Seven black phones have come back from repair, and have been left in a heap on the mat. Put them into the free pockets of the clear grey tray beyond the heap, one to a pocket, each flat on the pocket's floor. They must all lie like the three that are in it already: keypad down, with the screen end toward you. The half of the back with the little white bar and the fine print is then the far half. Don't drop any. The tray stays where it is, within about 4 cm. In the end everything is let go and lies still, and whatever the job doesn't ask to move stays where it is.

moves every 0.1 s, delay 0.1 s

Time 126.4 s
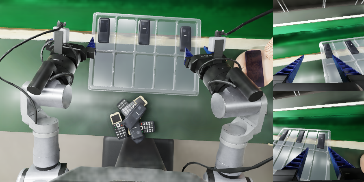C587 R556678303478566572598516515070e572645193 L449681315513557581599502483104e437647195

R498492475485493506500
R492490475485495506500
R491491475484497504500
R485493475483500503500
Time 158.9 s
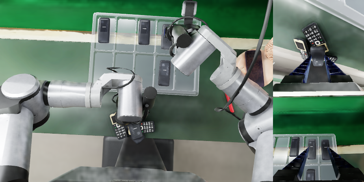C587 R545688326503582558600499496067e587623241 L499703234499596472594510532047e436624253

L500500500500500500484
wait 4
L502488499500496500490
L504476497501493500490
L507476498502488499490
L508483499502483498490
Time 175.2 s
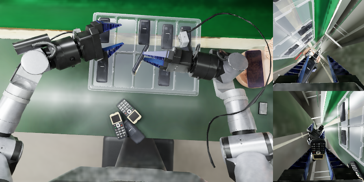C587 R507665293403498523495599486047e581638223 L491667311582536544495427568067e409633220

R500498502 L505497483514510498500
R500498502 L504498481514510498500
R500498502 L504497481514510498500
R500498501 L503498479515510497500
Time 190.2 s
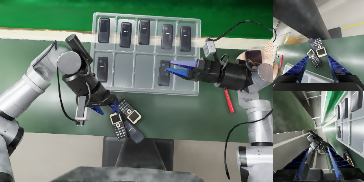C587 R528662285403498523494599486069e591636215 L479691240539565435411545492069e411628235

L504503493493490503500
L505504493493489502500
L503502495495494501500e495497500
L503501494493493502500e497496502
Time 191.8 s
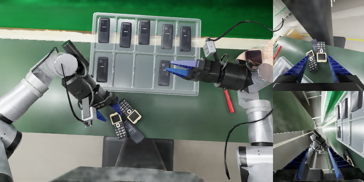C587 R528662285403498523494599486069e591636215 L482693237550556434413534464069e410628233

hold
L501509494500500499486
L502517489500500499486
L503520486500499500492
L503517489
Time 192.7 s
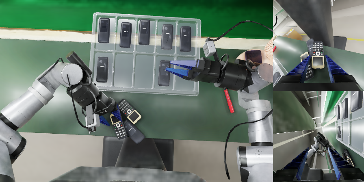C587 R528662285403498523494599486069e591636215 L483702231550556434414535464056e412631229

L503507502
L503507503
L503507503
L503507503
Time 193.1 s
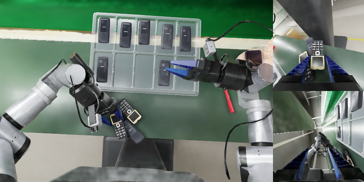C587 R528662285403498523494599486069e591636215 L484705231550556434414535464056e414633229

L502504502
L501501502500500500474
L500500502500500500474
L500500502501500500484
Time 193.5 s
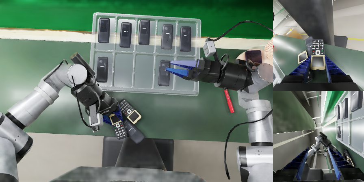C587 R528662285403498523494599486069e591636215 L485707231550556434414535463047e416633230

L500500502501500499483
L500500502500500499483
hold
hold
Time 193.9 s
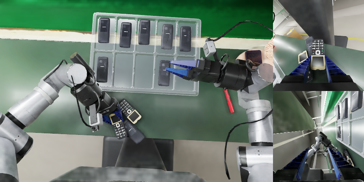C587 R528662285403498523494599486069e591636215 L485707231551556434414535463047e415633230

hold
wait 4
R499500502 L498487501503501499490
R498500504500502500500 L497474502507502497490
R497500506 L499474502512504495490
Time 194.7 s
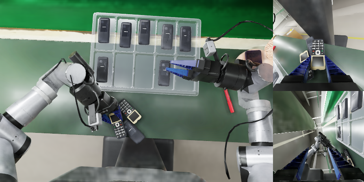C587 R528662285403498524494599486069e591636215 L484704232551558436414537466047e413632229

R497500505500502500500 L502480501516505494490
R497500506500503499500 L504484504517506493490
R496500505 L504485507517506493490
R497501505500502500500 L506488512517506493490
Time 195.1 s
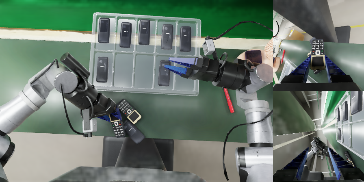C587 R527662287404498527494599486069e590637214 L485696235552566446416551482047e405628225

R497500506500502500500 L507490514517506493490
R497500506500503499500 L508491516517506493490
R497500506 L508492516517507493490
R497501505500502499500 L509492517517507493490
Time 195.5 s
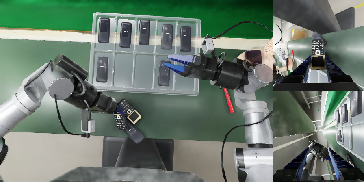C587 R525662289405499530494599486069e590637213 L488692242555573459421561504047e402626224

R497500506500503499500 L509492517516507493490
R496500505 L509493517516507493490e501504494
R497501504500502500500 L510493517516507492490e501505493
R497500506500503500500 L512492515516507492490
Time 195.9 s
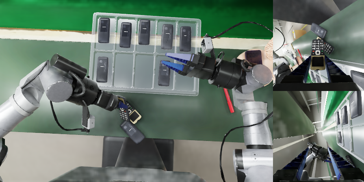C587 R524662291405499533495599486069e589638212 L491689250559575471430566528047e402626223

R497500505 L511493516516507492490
R497500505500502499500 L511493514516507492490
R497500506500502499500 L511493514515507492490
R497500505500502500500 L511493513515508492490
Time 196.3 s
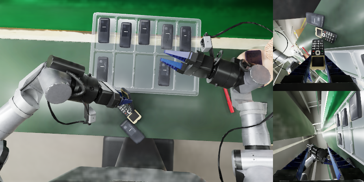C587 R523662293407500536495599486069e588638212 L496687257565574482442564551047e402627221

R497501505499503499500 L511494513515507491490
R497501505 L511495512515507491490
R497500504500502500500 L510495511514507491490
R497500505500502500500 L510494510514507491490
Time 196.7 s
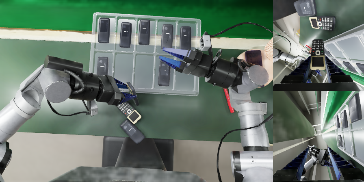C587 R522662295408501539495599485069e588639211 L501684262573568490458556572047e403629219

R498500505500502499500 L509495509514507491490
R498501505500503499500 L510495508514507491490
R497501504 L509495508514506491490
R497501504500502500500 L505495511516506494490
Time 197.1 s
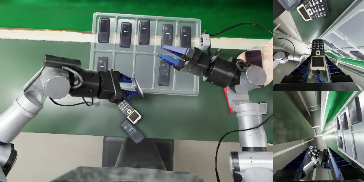C587 R521662297409501542495599486069e587639210 L505681266581559495474543587047e405631218

R497500505500502499500 L501495514517505498490
R497500505500502499500 L499494517518503500490
R497500504500502500500 L499493519518503502490e503503497
R497501504500502500500 L499493519518503502490
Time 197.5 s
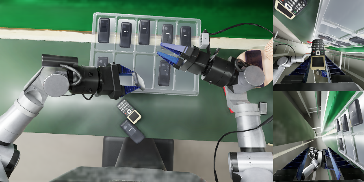C587 R520662299410502544495599486069e586640210 L505679273582556505481519596047e406632217

R497501504500503499500 L499493519519504502490
R497501505 L498494519519503502490
R497501504500502500500 L499493520519503502490
R497501505500502500500 L499492520519503501490
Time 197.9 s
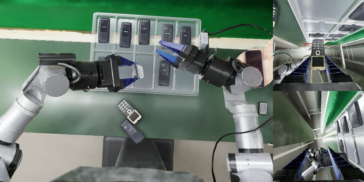C587 R520662301412502547495599486069e585640209 L504677282581556516487491599047e407633217

R497500504500502499500 L499492520518503502490
R498500504500502499500 L499493520518502502490
R497501504500502499500 L500493520519503502490
R497501504499502499500 L499494519519503501490
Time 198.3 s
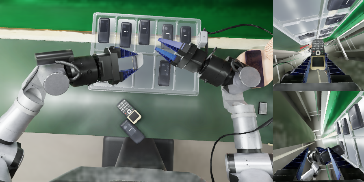C587 R519662303413503550495599486069e585641209 L504674290581552528492463593047e408634217

R497501504500502500500 L499493519518503501490
R498501504500502500500 L500494519518502502490
R498501504499503500500 L500493518519502502490e510507497
R498500504 L501493517519502501490e511508497
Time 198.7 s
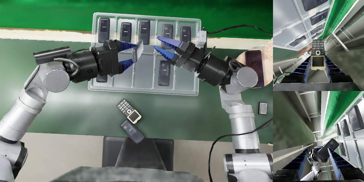C587 R518663305415504553495599486069e584641209 L504671298581544538497438579047e411635217

R497501504500502499500 L500494516518502501490
R498501505 L499495515518502501490
R497500504500502499500 L500494515518502501490
R497500504500503499500 L500494513518501501490
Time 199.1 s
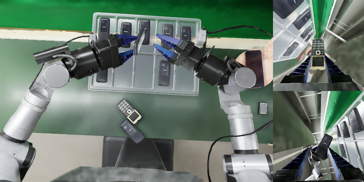C587 R518663307417505555496599485069e583641208 L505668305583533545501418558047e415638217

R497500503 L501494511517501501490
R498501502 L500498507509501501490
R498501503500501500500 L500498505508501501490
R498500503 L501495505511501501490
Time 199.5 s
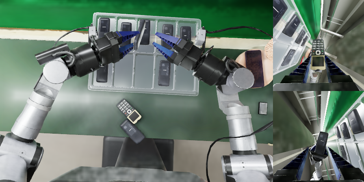C587 R517663308418505557496599485069e582642208 L505666309583525550504408539047e419640216

R498500503500502500500 L501496505511501500490
R498500502 L500499503506501500490
R498500501 L500499503507501500490
R498501502500501499500 L501495504513501501490
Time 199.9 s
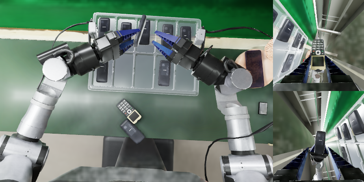C587 R517663309419505559495599486069e582642207 L506664311584517551506403523047e423642216

R498501503 L501495504512501501490
R498500501 L500498501505500500490
hold
hold
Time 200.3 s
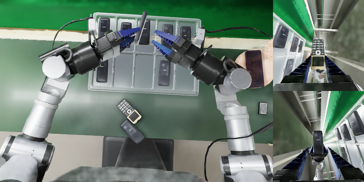C587 R516663309420505560496599486069e581642207 L506663312584512552507401513047e426643216

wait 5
R492500506500501501500
R485500511501502501500
R484499511501502501500
R492499506
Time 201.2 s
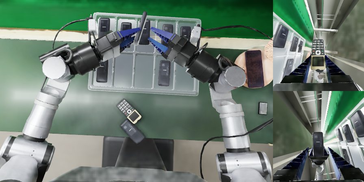C587 R512663312421504561495599486069e579643209 L506663312584512553506401513047e426643215

R493500505
R493500505500501500500
R492499505
R493499504e503498505
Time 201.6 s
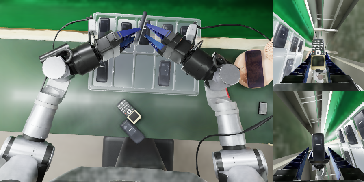C587 R509663315422504562494599487069e576643211 L506663312584512553506401513047e426643215

R494499504500501501500e503498505
R495501504
R495501504
R495499503
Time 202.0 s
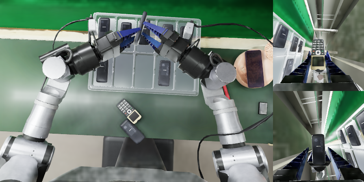C587 R507663317422504563494599487069e576643212 L506663312584512553506401513047e426643215

R498500501501501501460
R500500500501501500460
R501500500499500500473e505499501
R501499500500500500484e505498502
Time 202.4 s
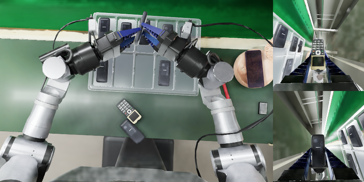C587 R506663317423503563494599487047e575643213 L506663312584512553506401513047e426643215

R501499500500500501484
R501499500500500501484
hold
hold
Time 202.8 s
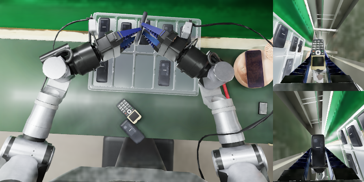C587 R506663317423503563493599487047e576643213 L506663312584512552506401513047e426643215

hold
hold
hold
hold
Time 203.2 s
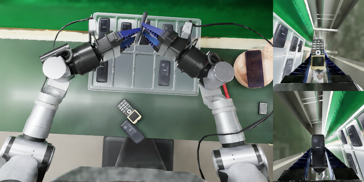C587 R506663317423503563493599487047e576643213 L506663312584512552506401513047e426643215

L499501501500500500523
L499501501500500500523
L500501500500500500518
L502498499
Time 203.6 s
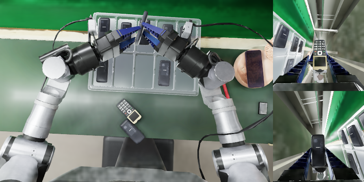C587 R506662317423502563492599487047e576643213 L506664312584512553506401513069e426643215

L502498499
hold
hold
R500502493500498492490 L493500497494501506500
R500503486500496484490 L485500494489502512500
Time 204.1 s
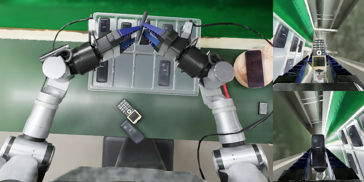C587 R506663317423504563495599487047e578642213 L505664312584515552507402516069e424642216

R501506481502493482490 L484500491489504515500
R502510480503491484490 L489505486489505515500
R506516483503493484490 L493511481489505515500
R508517484503494483490 L496514478489504515500
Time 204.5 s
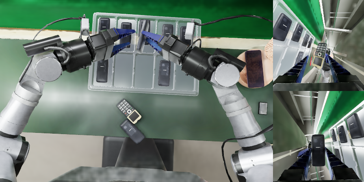C587 R509668310421525556523597490047e591636213 L498667307579544542531411533069e410633221

R509517483502494483490 L502517473489503514500
R510515485502495483490 L505518470490502514500
R506510489501497489490 L505512478493501509500
R506509489501498490490 L504510478493500508500
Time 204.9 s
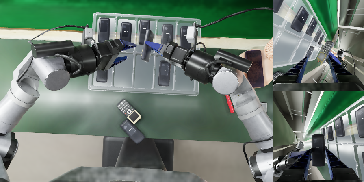C587 R513674305425540552543590493047e599631214 L499674297571562534546423543069e406629224

R510513488501498487490 L502515473491499511500
R508510489502498489490 L504512475493500509500
R509509489501498488490e504498496 L503510475492500509500e508506501
R513513487500498486490 L501513470490499511500
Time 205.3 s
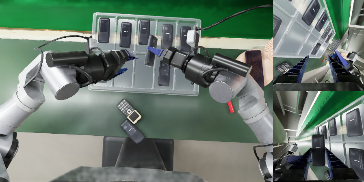C587 R516678301431551552558582496047e603628214 L499679287561575527556436552069e407630225

R512509490500499489490 L503509475492499508500
R513510490500499489490 L501509474492499508500
R516512489500500486490 L498512470490499510500
R513510490499500488490 L500509475492500508500
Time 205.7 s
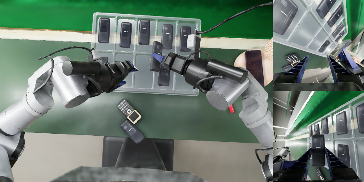C587 R522682297441563551572569496047e604627212 L498684276549586517563452561069e411632227

R513509489499499489490 L498509476492500508500
R518512489499499486490 L496511471489499511500
R514510491499500489490 L498509476491500508500
R514510491498500488490 L497508477492500508500
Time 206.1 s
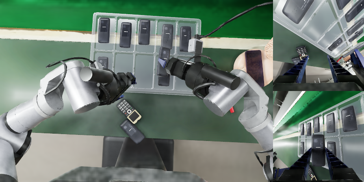C587 R529686294454573550583555496047e605626212 L497689264536593505568470567069e414633229

R520512491498500485490 L492512470489499511500
R513508493498499489490 L496508478492500508500
R513507494498499490490 L496509479492500508500
R519509494498500487490 L494513472490500510500
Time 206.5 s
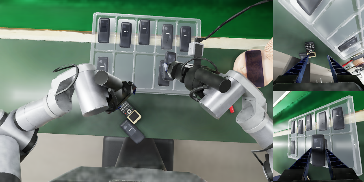C587 R536690291467582547592540494047e605626214 L494692255524597494570487570069e418634232

R518509493498500488490 L495513472491501509500e507497511
R520510493497499487490 L498507486496500505500e499492513
R525512493496499484490 L498502499
R527514495495499482490
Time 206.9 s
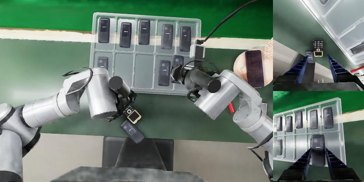C587 R546694288487589543598518494047e603626217 L492696246514598485571500570069e421633235

R525515496495499482490e487505513
R514510499497499489490e491505507 Le494490510
R507513497498499496490 Le493488512
R507516497499499497490 L499500502
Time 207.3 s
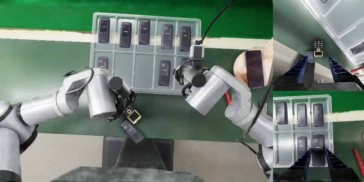C587 R552698287500592539600502494047e601627221 L492696246514598485571500571069e420632237

R508518495499500497490
R504511496
R502509497 Le495491509
R500510498 Le495490510
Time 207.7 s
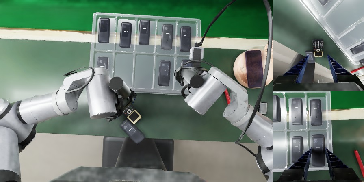C587 R555703286503592539600499495047e600628220 L492696246514598485571500570069e419630238

R500511497
R500510497
R501509498
R501510497
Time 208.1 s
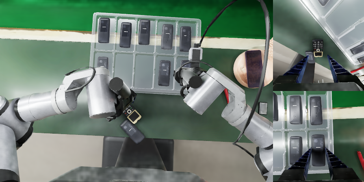C587 R555706286503592539600499495047e599629220 L492696247514598485571500570069e419629240

R500510497
R500507497 Le497493506
R500503498499500500514 Le497494506
R500502498500500500509
